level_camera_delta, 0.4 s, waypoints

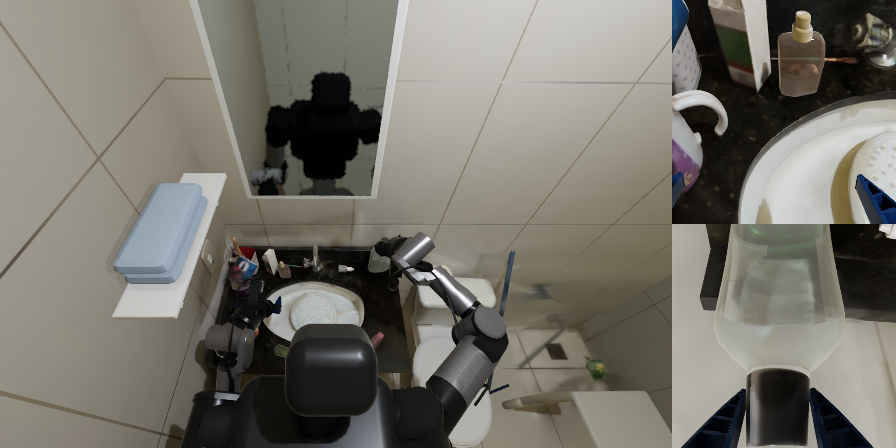R 203 915 689, -10 74 67, -99 0 -15, 39. L -249 1019 512, 12 59 80, 99 -1 -14, 101. Camera 1114, 1 76 65, 100 -1 0

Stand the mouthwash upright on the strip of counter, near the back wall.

R501514500499500500461
